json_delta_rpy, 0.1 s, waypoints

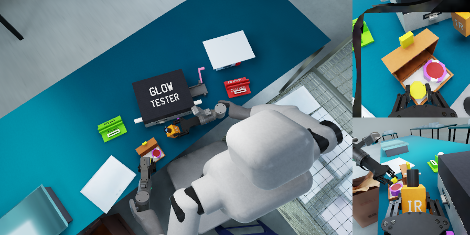R 308 126 90, 6 100 -7, 99 -7 -13, 46. L 231 306 30, 68 -32 -66, -43 -90 -1, 32. Camera 64 237 1263, 24 -12 -96, -43 -90 1

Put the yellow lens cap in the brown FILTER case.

{"right": {"position": {"x": 0.2, "y": -0.4, "z": -0.1}, "rotation": {"roll": -0.2, "pitch": 0.1, "yaw": 0.1}, "grip": 0.42}, "left": {"position": {"x": 0.2, "y": -1.2, "z": -3.1}, "rotation": {"roll": 0.2, "pitch": 0.4, "yaw": 0.0}, "grip": 0.21}}
